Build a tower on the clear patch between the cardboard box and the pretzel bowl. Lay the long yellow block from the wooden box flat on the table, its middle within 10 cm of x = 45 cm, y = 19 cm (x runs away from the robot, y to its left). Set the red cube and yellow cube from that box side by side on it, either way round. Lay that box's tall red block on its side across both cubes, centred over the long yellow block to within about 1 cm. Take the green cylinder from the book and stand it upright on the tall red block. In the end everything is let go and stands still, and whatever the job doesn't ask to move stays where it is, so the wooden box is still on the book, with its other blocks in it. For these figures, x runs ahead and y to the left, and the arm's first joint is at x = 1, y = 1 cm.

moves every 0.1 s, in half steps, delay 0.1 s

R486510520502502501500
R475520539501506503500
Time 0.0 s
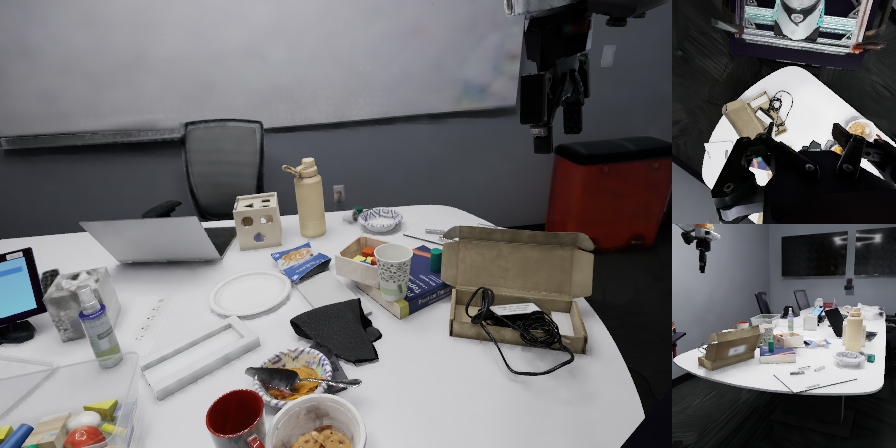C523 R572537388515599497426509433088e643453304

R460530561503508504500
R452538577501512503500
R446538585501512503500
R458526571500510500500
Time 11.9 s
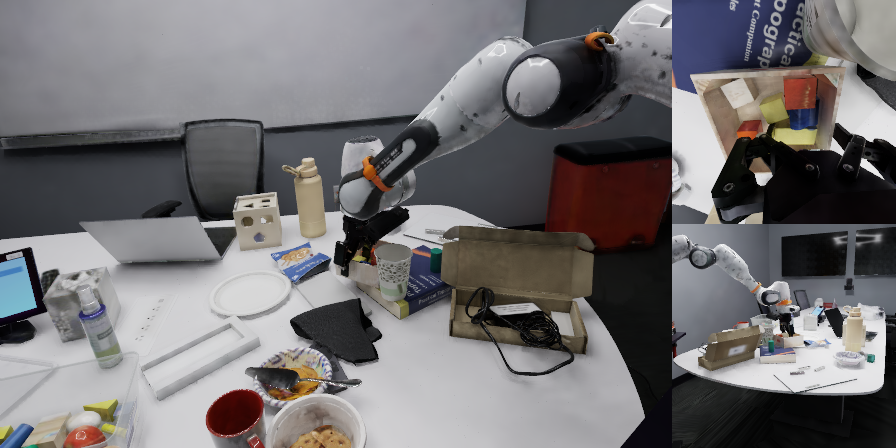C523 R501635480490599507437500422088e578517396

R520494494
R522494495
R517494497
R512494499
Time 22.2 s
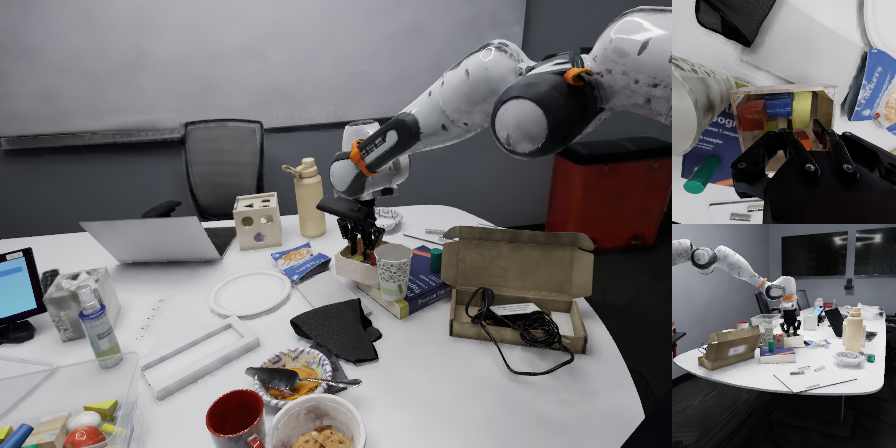C523 R505629488494600505423492563038e573521393

R502518501
R501512503
R498510504
R498508504
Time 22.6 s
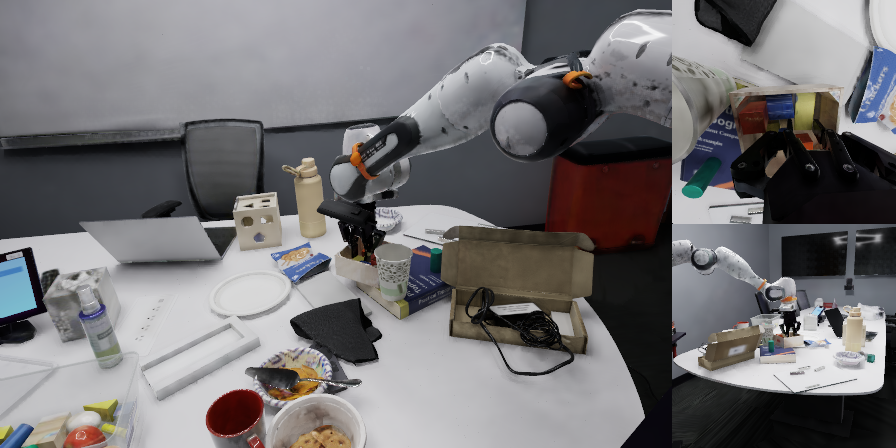C523 R505631488494600504423493563038e573522393

R498508504
R498508504
R498508504
R498508504
R498506504
R498504504
R497500505
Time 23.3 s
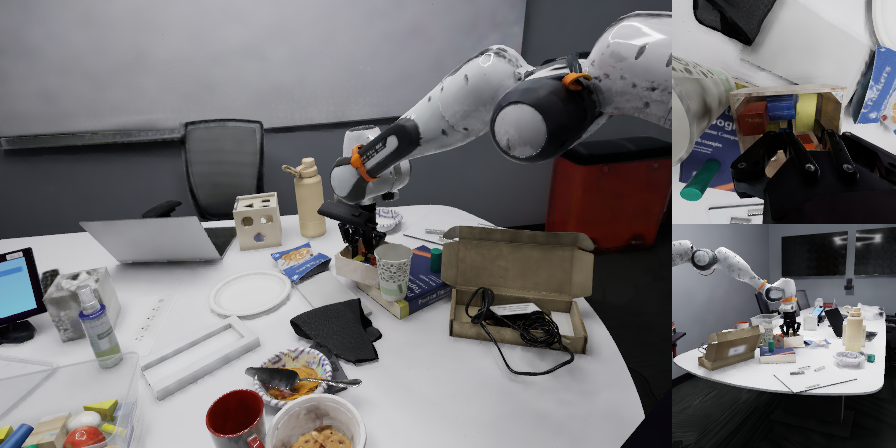C523 R505632488494600505423493563038e573523393

R497498505
R498498504
hold
hold
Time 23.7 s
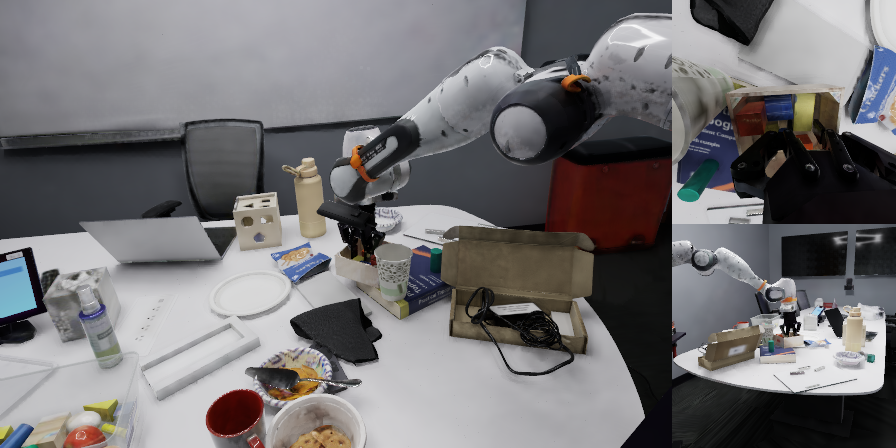C523 R505632488494600505423492563038e573523393

hold
hold
hold
R501500498500500500462
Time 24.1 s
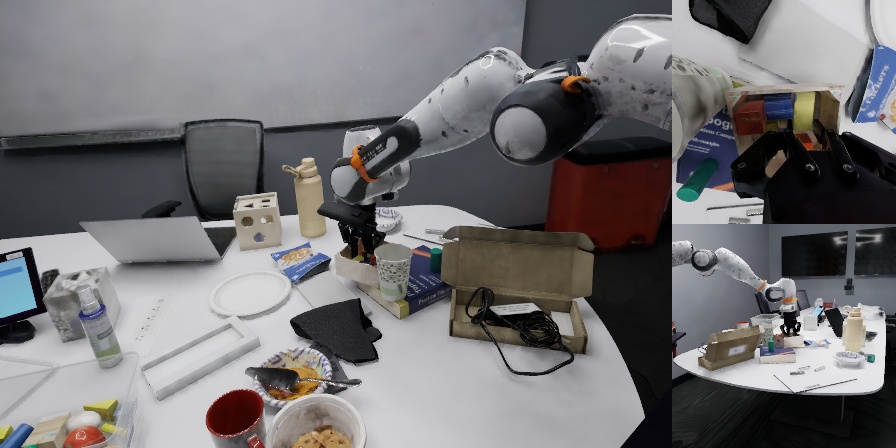C523 R505632488494600505423492563038e573524394

R499500497500500500462
R499500497500500500466
R499500497500500500471
R499500497500500500471
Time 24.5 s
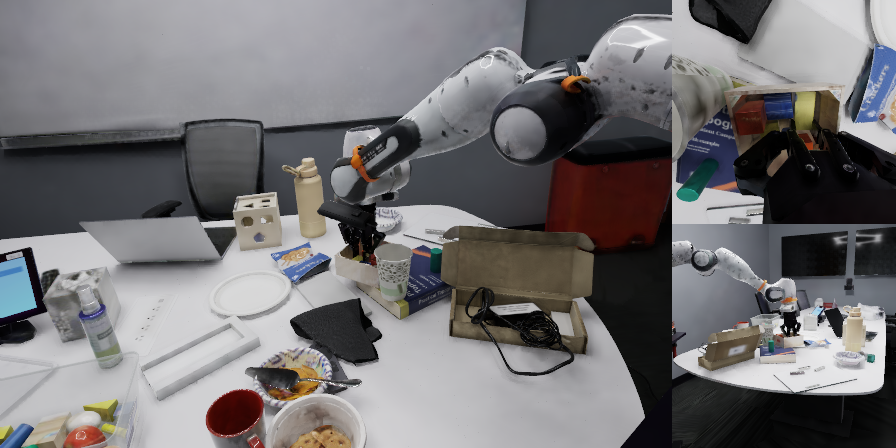C523 R505632489494600505423492563029e573523394

R499500497500500500471
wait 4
R503484493
R508470488
R508458488
R509448486
R505446489
R506448492
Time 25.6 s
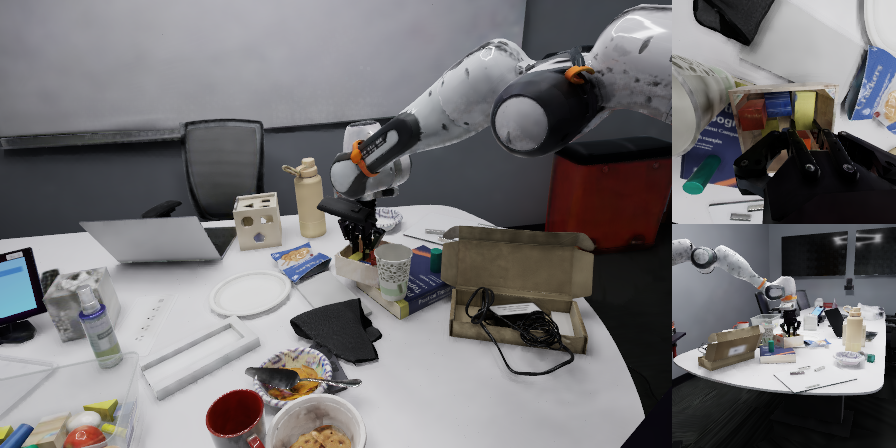C523 R505628489493600506423491563029e573520393

R505446494
R505444494
R508414493497496496490
R510386489495492496490
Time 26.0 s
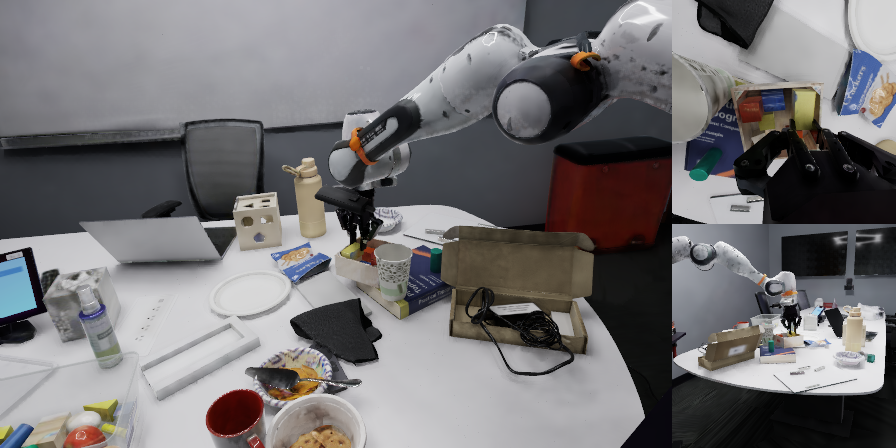C523 R504621490492599507423489563029e573516393

R517360473495488496490
R524346458494486493490
R536376429494486493490
R544412403495486491490
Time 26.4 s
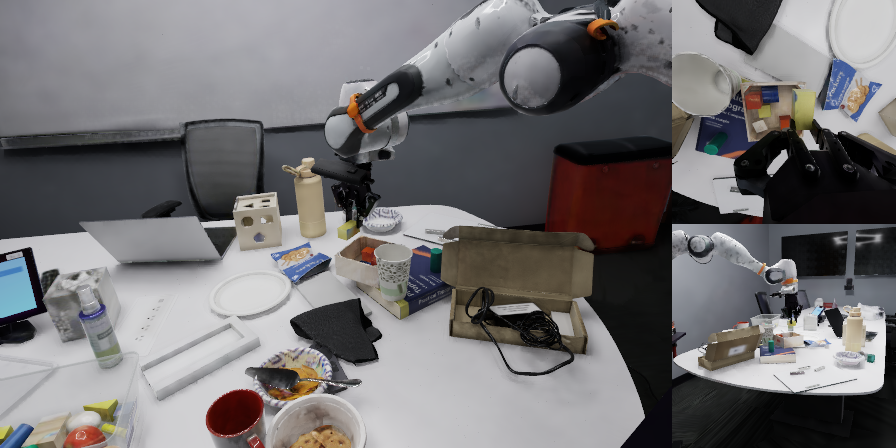C523 R502603489491599507420489560029e575505390

R550446386495486491490
R552472381497486492490
R552484381499486493490
R554488382500486496490
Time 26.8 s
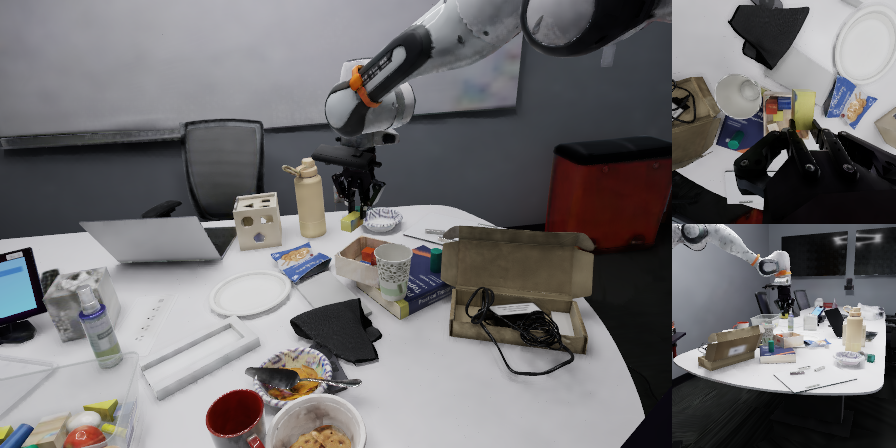C523 R505595477492600504417492555029e576490384

R547488410502490496490
R547484411502490496490
R546484409504490497490
R545484400504488497490
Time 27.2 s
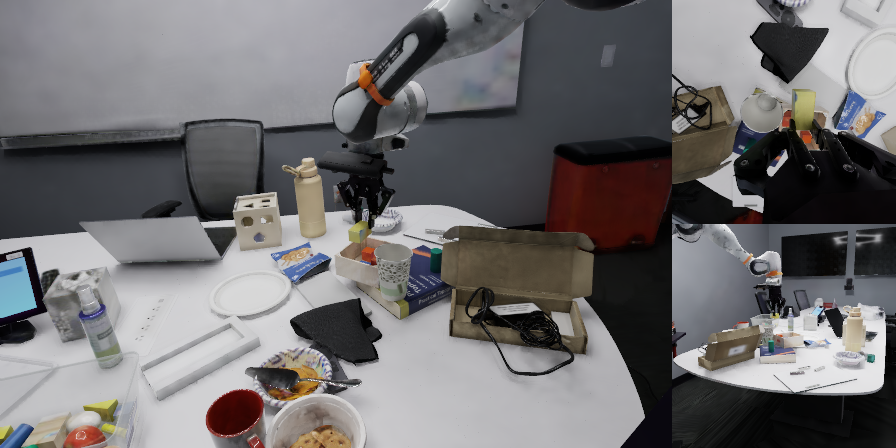C523 R508596464494600502414493551029e579479377

R539484419503490499490
R540486417503490499490
R540486415503490499490
R545490406504488497490
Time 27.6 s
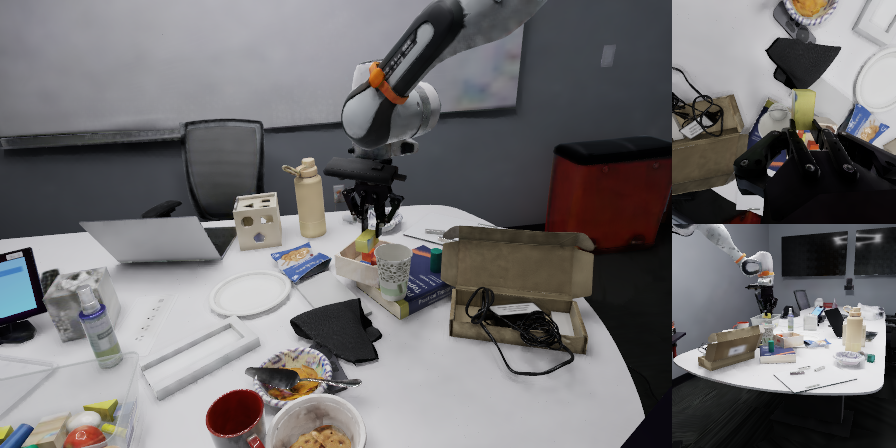C523 R511596452494600502412494547029e582472371

R538488425504490497490
R537494422503490499490
R536500420504490500490
R538508412504488500490
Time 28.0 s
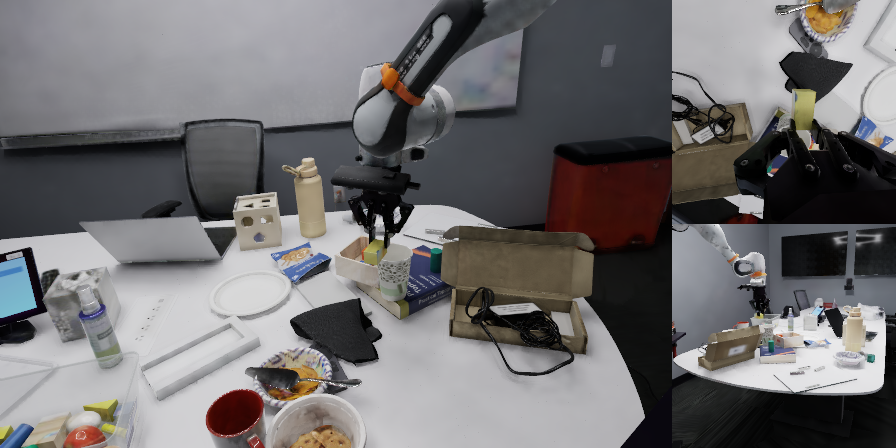C523 R515597440494600501410494544029e584467366

R533504431504490500490
R534508430503490499490
R534514430503490499490
R535522421504490500490
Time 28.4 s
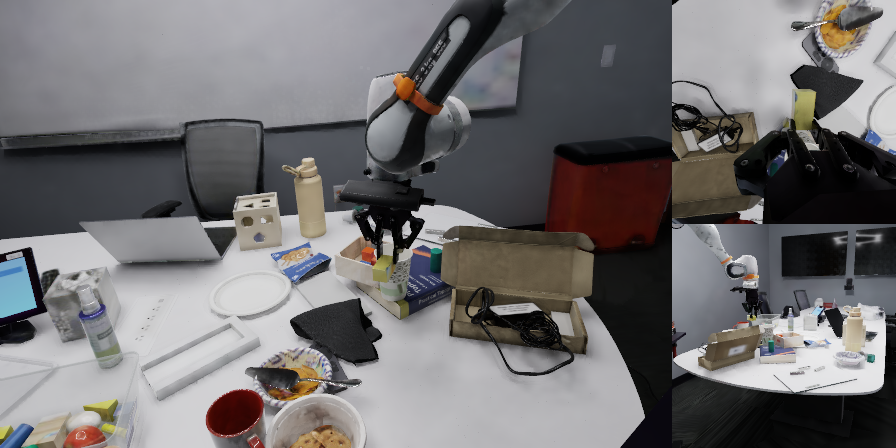C523 R518600429495600501408495540029e586464362

R529514439504490500490
R528518436504490500490
R528522436504490500490
R530530428504490500490
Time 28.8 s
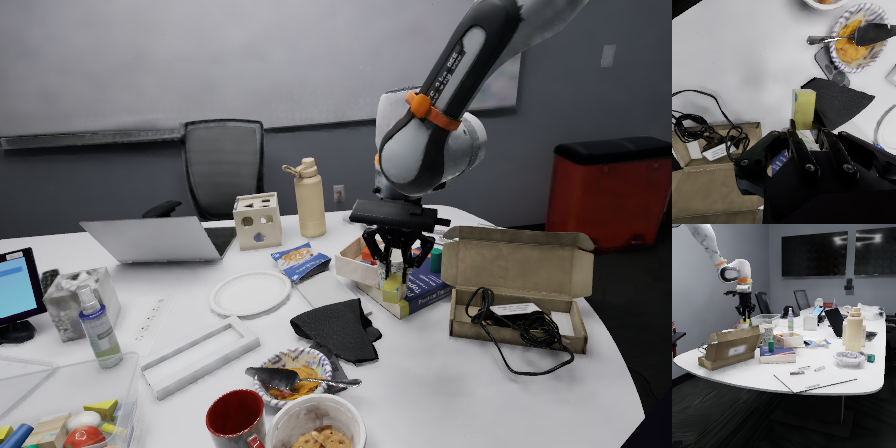C523 R520606419495600501407495536029e587462360

R524522445503492499490
R523526442503492499490
R523528442504490502490
R525538434504490502490
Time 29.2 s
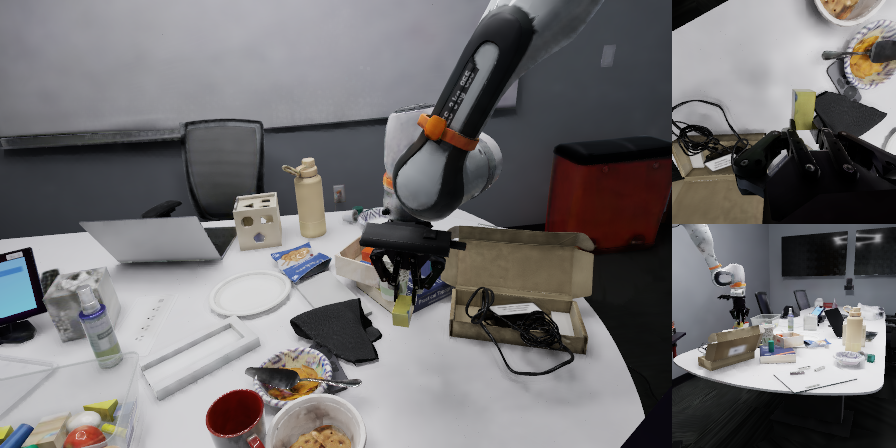C523 R523611410495600500405495532029e586462358

R520530448503492499490
R520536448503492499490
R517542446503490499490
R518552438504490502490
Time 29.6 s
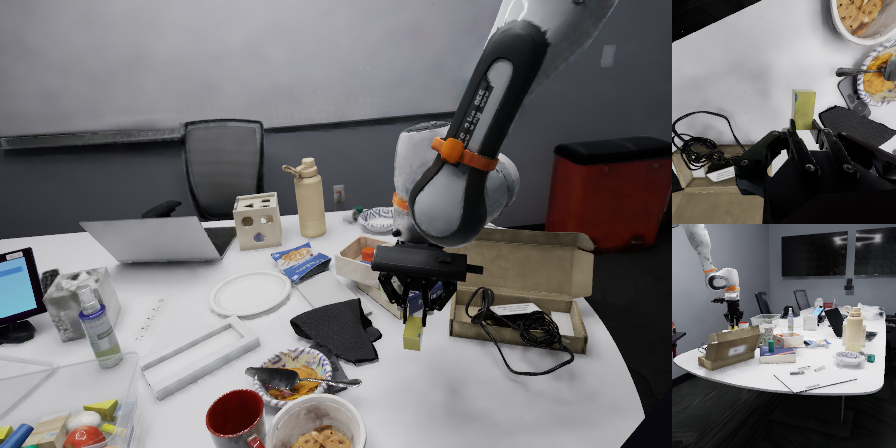C523 R526617400496600500404496528029e584462357

R514542451504492502490
R516550452502492501490
R513556453502492501490
R514562451502492501490
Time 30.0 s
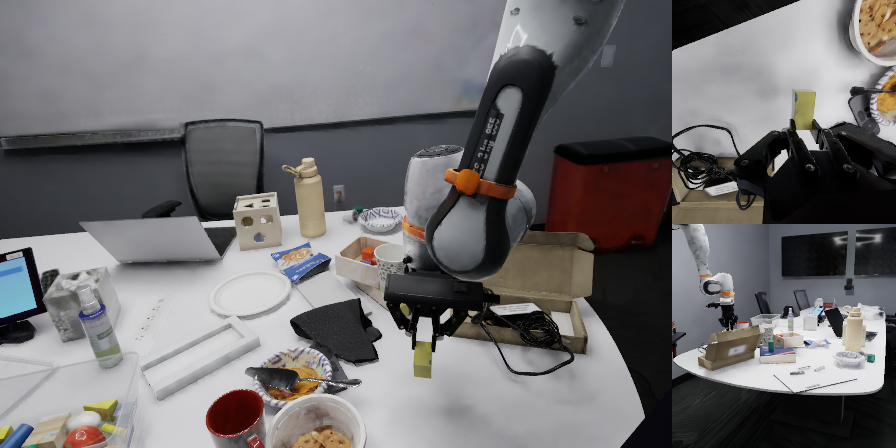C523 R528624392496600500403496523029e581465357

R510552460503494499490
R507554472503494499490
R503550484502494501490
R502548490
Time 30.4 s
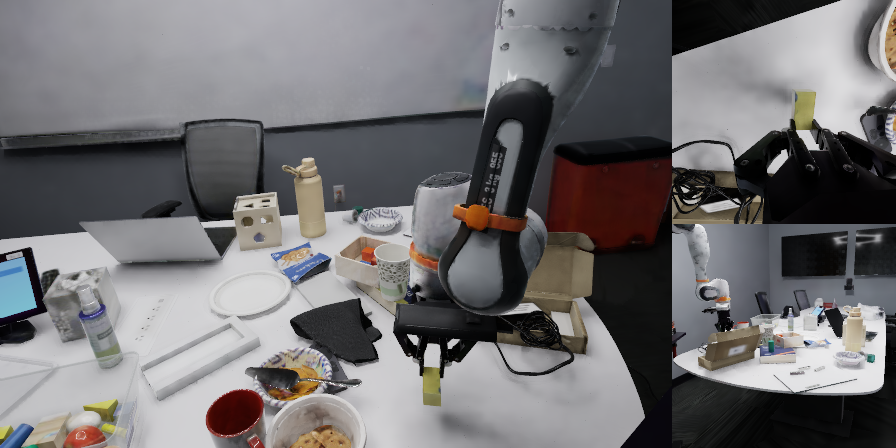C523 R530632385496600500402496519029e576469358

R501546494
R497540496502496501490
R493528501
R489524504
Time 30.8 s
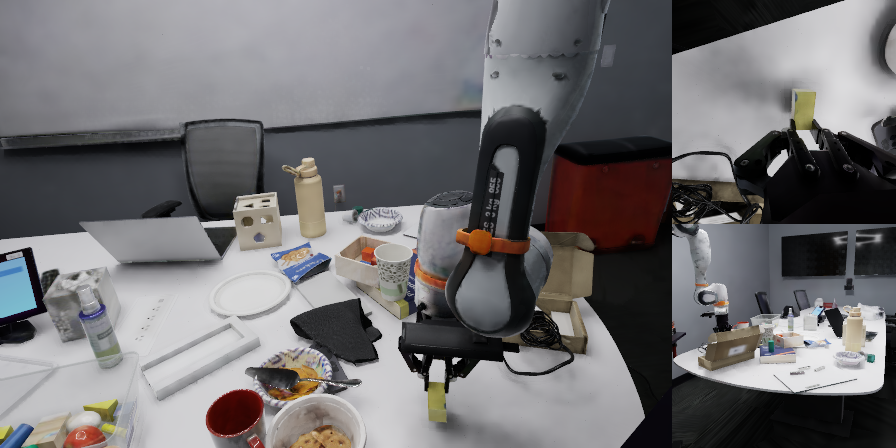C523 R532638383496600500402497518029e572473360

R488522506
R490522506
R490524506
R490524506
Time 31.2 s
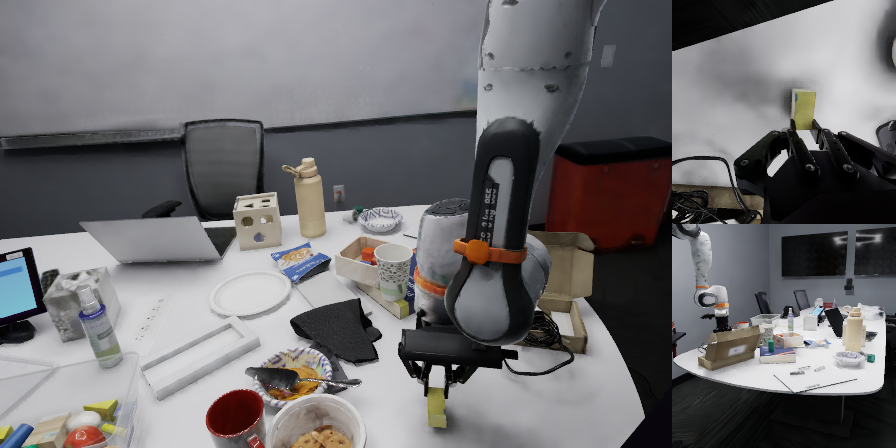C523 R532641383497600500402497518029e570476361

R490520506
R490516506
R491510505
R491506505
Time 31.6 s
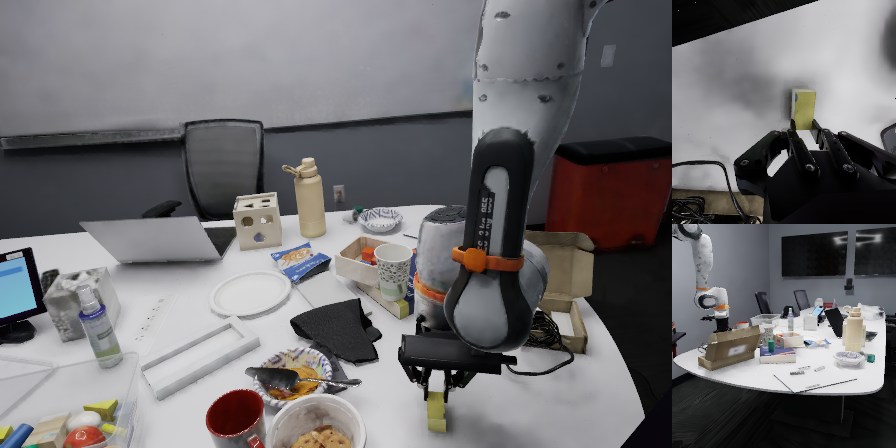C523 R532643383497600500402497518029e569478362

R491504505
R493502506
R494502504
R496502503
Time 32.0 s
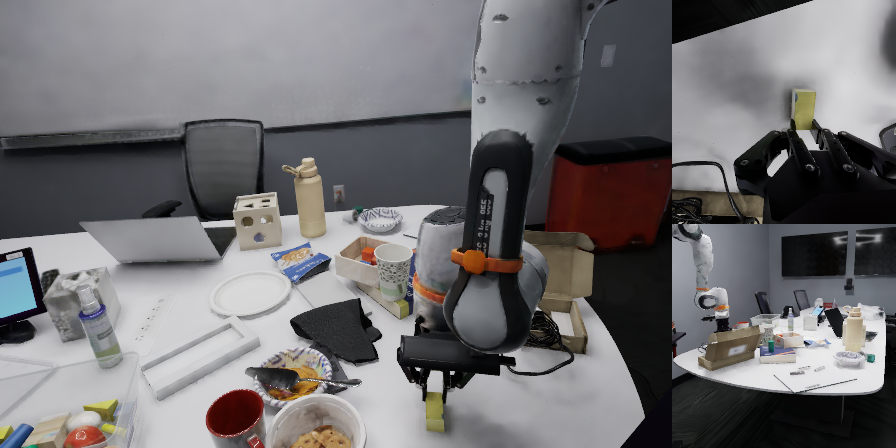C523 R531644383496600501402496518029e569478362

hold
hold
hold
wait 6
R502504501500500500522
